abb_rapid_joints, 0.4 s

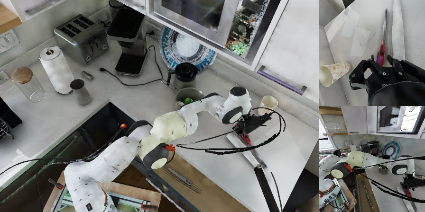R joints -45 54 -8 -52 -10 123 -85, 519 -686 63, -2 -39 -92, -64 71 -29, 55. Camera -168 -367 1176, 55 14 -82, 24 -97 0
MoveAbsJ [-44.9,54.2,-7.9,-52.2,-10.4,123.2,-84.7], vmax, fine, tool0;
g_MoveTo 54.8;

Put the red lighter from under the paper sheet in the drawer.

MoveAbsJ [-46.0,56.6,-7.8,-53.6,-10.1,127.7,-84.8], vmax, fine, tool0;
g_MoveTo 54.0;
